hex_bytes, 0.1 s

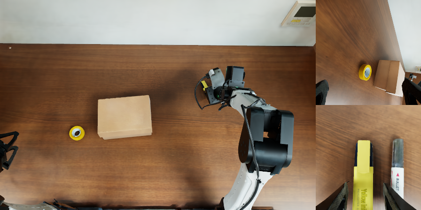R 233 812 447, -19 83 53, 94 -1 35, 42. L -475 710 196, 36 49 79, 41 -85 34, 85. Camera 835, 1 90 43, 100 -1 0

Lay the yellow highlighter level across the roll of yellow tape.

800800800800800800DC6800800800800800800195
